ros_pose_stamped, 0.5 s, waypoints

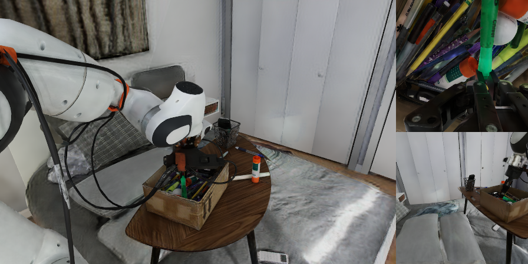R 450 100 90, 13 26 -96, -68 72 10, 11. Camera -52 -349 590, 71 53 -45, 58 -81 -5
pose: {position: {x: 0.4502, y: 0.1003, z: 0.0904}, orientation: {x: -0.359, y: 0.922, z: 0.099, w: 0.111}}
gripper: {position: 0.0114}

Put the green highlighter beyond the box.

pose: {position: {x: 0.5607, y: 0.1003, z: 0.1672}, orientation: {x: -0.239, y: 0.966, z: 0.064, w: 0.072}}
gripper: {position: 0.0000}
